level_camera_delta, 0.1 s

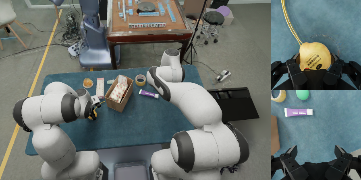R 182 861 576, 0 100 0, 93 0 -36, 85. L -322 1123 512, -1 100 0, 56 1 -83, 67. Camera 1147, 1 83 55, 100 -1 0

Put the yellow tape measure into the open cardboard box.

R500500500 L503431497500500500460
